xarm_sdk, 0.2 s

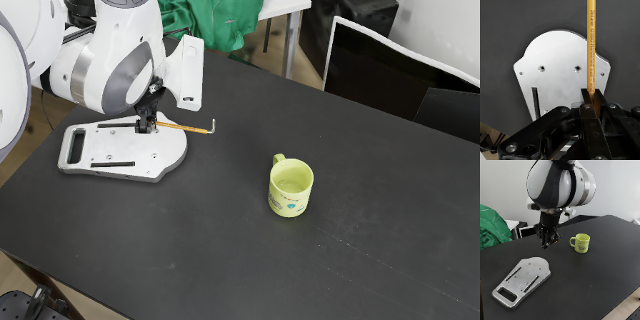R 522 201 168, 13 14 -98, -89 -42 -18, 8. Camera 71 -215 876, 52 25 -82, 44 -90 0
arm.set_servo_cartesian([521.8, 201.0, 168.2, -169.7, 3.9, -63.9])
arm.set_gripper_position(75)

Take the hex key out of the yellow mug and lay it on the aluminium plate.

arm.set_servo_cartesian([520.6, 268.9, 110.2, -175.0, -7.5, -52.8])
arm.set_gripper_position(3)
